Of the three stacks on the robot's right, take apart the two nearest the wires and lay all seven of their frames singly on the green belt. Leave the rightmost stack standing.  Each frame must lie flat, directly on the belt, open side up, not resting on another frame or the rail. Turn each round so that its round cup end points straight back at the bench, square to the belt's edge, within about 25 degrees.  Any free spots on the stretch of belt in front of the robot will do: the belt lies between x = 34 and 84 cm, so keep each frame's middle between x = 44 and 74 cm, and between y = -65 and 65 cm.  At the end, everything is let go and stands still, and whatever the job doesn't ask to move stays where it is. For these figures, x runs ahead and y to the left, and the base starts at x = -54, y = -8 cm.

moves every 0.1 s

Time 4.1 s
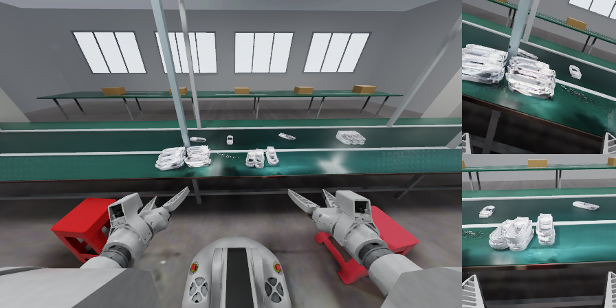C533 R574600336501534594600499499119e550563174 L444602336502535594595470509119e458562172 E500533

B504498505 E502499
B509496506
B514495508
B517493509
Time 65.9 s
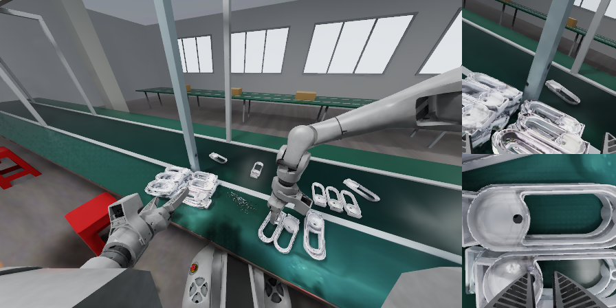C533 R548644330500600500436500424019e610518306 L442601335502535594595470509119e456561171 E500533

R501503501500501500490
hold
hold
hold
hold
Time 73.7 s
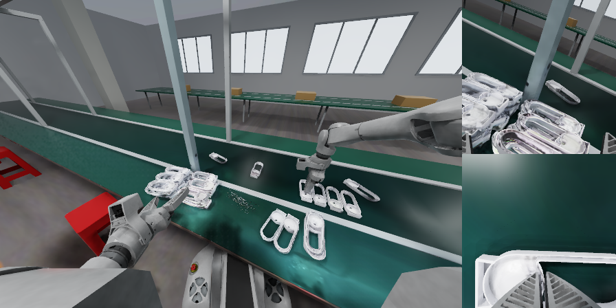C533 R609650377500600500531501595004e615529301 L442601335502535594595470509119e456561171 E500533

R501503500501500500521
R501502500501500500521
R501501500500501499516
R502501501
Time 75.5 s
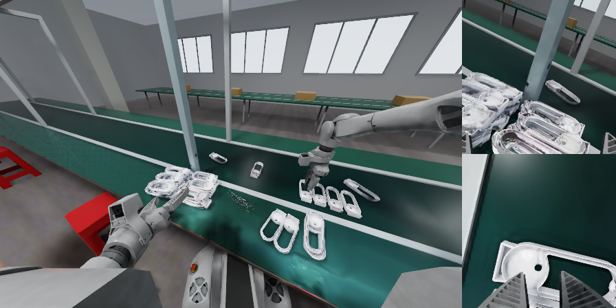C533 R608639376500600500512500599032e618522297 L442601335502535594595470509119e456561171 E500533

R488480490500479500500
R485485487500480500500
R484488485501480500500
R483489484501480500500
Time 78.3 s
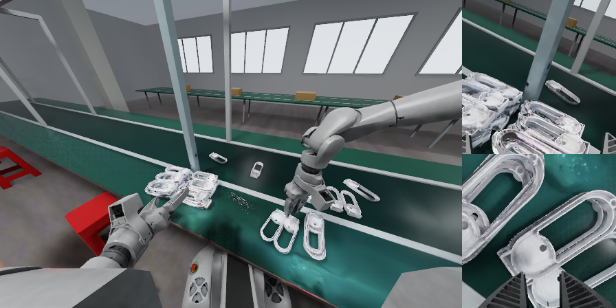C533 R563629329499600500406499466032e623509289 L442601335502535594595470509119e456561171 E500533

R496503492500480499500
R497503493500479499500
R498503493499481499500
R499502494499488499500
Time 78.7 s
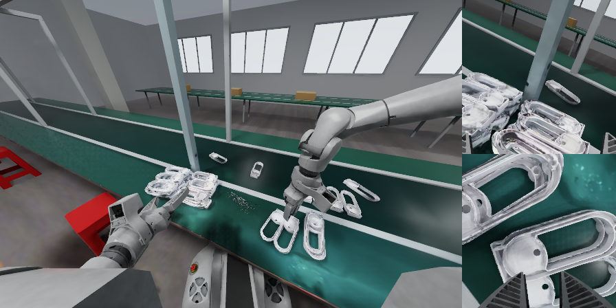C533 R561630326500600500417499444032e621509292 L442601335502535594595470509119e456561171 E500533

R500502496500489499500e500508502
R499502497501486500500e500509502
R500504493499487500500
R499502495500487499500
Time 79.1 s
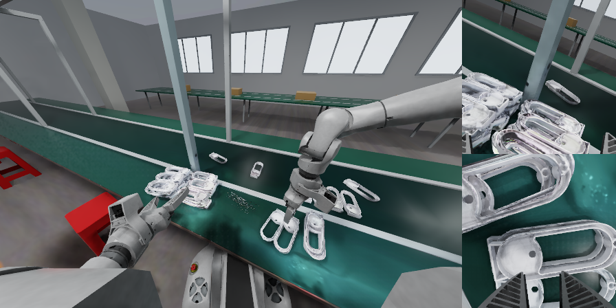C533 R560631325499600500428499430032e621511293 L442601335502535594595470509119e456561171 E500533

R500502497500486499500
R500501498500491499500
R502501499
R502500501
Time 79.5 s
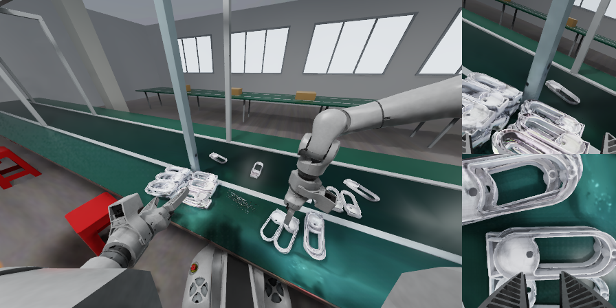C533 R559631324500600499435499424032e620511294 L442601335502535594595470509119e456561171 E500533

R502500502
R503500502
R503500502
R502500502
R501500502
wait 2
R505508498
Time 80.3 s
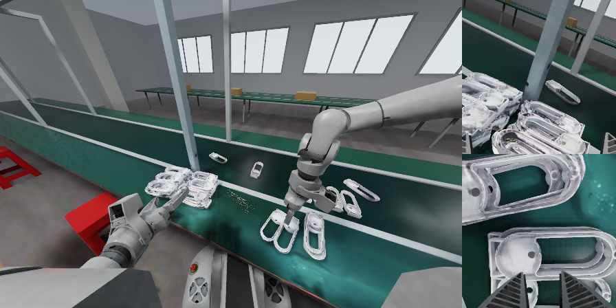C533 R560632324500600500436500423032e620512294 L442601335502535594595470509119e456561171 E500533

R509517495
R507523491
R503524492
R501521493
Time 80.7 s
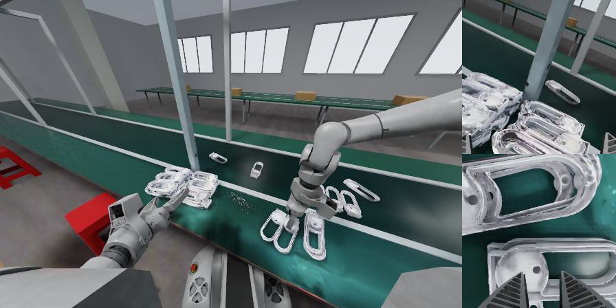C533 R563640323501600501436501423032e622516292 L442601335502535594595470509119e456561171 E500533

R500519495
R500514497499501501488
R499510497499501501488
R499505497499501501482
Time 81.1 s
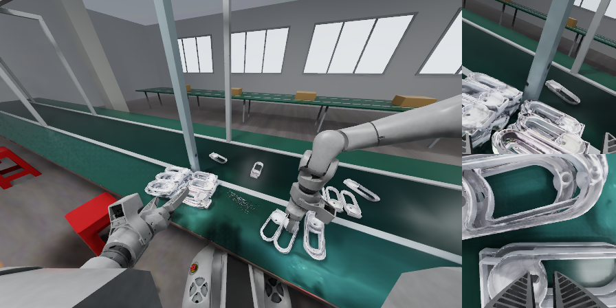C533 R563644322500600500436500423016e622519293 L442601335502535594595470509119e456561171 E500533

R499502498499500500489
R500501499
R500501498
R499501497
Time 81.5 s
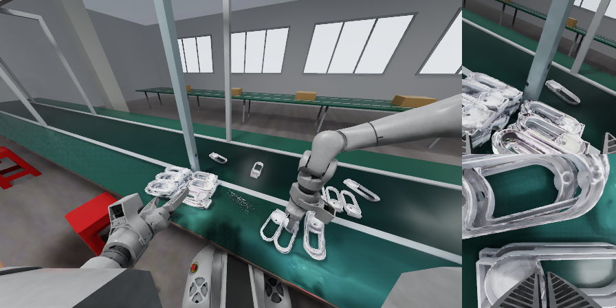C533 R563644323501600500436500423006e621519293 L442601335502535594595470509119e456561171 E500533

R499501497
R500501498500501501494
R499501498500501501494
hold
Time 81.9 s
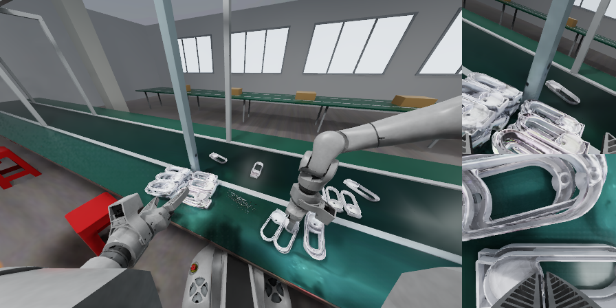C533 R563645322500600500436500423004e622519292 L442601335502535594595470509119e456561171 E500533

hold
hold
R500494500
R500488500
R498480501
